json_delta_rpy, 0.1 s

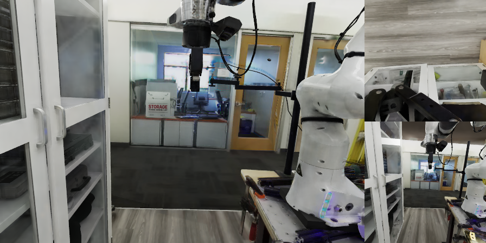R 373 5 318, -2 -1 -100, -2 100 -1, 89. Camera 383 568 346, 3 -98 -20, -100 -4 5

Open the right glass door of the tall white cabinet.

{"arm": {"position": {"x": 18.6, "y": 2.8, "z": -1.8}, "rotation": {"roll": 1.0, "pitch": -1.5, "yaw": 0.5}}}
